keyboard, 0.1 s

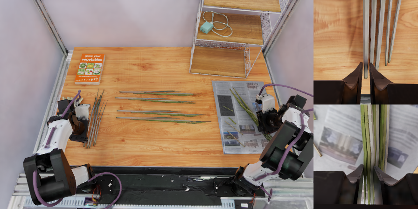R 457 921 409, -16 89 42, 93 0 36, 14. L -340 928 364, 2 96 27, 100 -1 -6, 6. Camera 960, -2 86 50, 100 2 0

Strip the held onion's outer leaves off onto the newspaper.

R> x3 L> f2 s1 k1 x2
